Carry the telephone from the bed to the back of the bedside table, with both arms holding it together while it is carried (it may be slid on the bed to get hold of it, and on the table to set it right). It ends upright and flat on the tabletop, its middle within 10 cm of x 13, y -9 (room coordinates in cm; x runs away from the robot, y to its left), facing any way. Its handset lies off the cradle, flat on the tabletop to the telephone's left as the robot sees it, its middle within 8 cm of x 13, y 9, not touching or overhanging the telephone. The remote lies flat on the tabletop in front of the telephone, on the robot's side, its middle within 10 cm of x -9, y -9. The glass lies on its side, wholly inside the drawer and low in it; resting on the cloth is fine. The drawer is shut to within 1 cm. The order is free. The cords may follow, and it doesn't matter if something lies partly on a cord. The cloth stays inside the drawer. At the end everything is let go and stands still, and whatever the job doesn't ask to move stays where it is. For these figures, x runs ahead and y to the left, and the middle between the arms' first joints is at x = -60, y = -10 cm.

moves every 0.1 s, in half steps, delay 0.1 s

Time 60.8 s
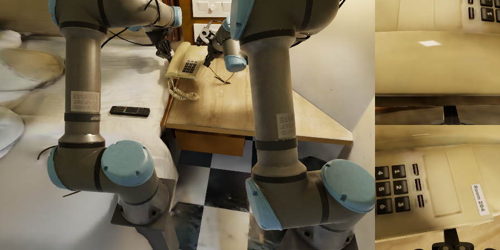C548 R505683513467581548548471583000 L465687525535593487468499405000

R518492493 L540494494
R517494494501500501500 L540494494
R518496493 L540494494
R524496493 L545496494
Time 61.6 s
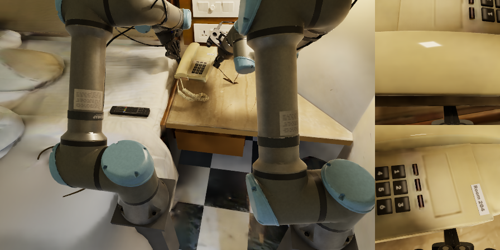C548 R516684511468581549550471582000 L475687523535593488468500405000

R520496494501500501500 L541496496
R524496493 L545496494
R524496493 L545498494
R524496493501500501500 L547500493500502497500
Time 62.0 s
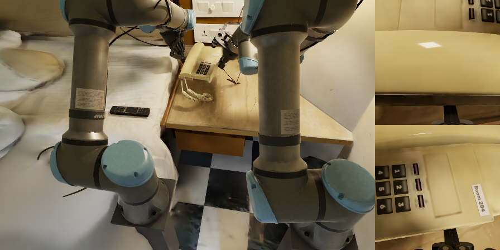C548 R521685510468581549550471581000 L481687522535593487467500406000

R520496497 L541500493
R518496496 L541500493500504497500
R521496496501500501500 L541500493
R524496493 L547500493
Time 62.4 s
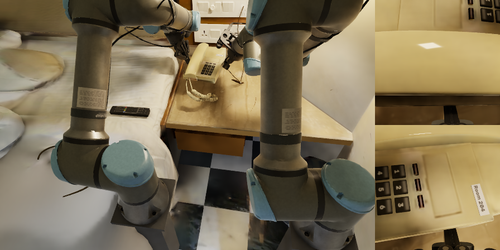C548 R526685509469581549551470581000 L486688521536593487466500406000

R524496493 L547500493
R524496493501500501500 L545502491500504500500
R520496494 L541500493
R518496496 L541500493
